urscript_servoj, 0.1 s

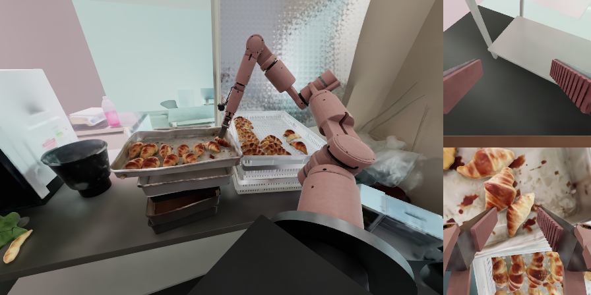R joints 20 21 28 -78 102 115 -6, 460 -447 309, 25 21 -95, 63 -78 -1, 52. L joints -80 -97 93 -99 19 43 -26, 570 467 -173, 73 4 -68, 3 -100 -2, 81. Torso joints 81. Base. Head -44 29. Camera 37 -34 567, 63 -61 -49, -70 -72 0
servoj([0.3545, 0.3623, 0.4970, -1.3596, 1.7784, 2.0098, -0.0990]) # right
rq_move(92) # right
servoj([-1.3947, -1.6964, 1.6285, -1.7254, 0.3252, 0.7475, -0.4587]) # left
rq_move(0) # left
set_torso([0.081])
set_base([0.000, 0.000, 0.0000])
set_head([-0.7715, 0.4986])

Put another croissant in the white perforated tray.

servoj([0.3642, 0.3557, 0.4861, -1.4094, 1.7715, 1.9993, 0.0293]) # right
rq_move(107) # right
set_base([0.000, 0.000, -0.0001])
set_head([-0.7691, 0.4970])
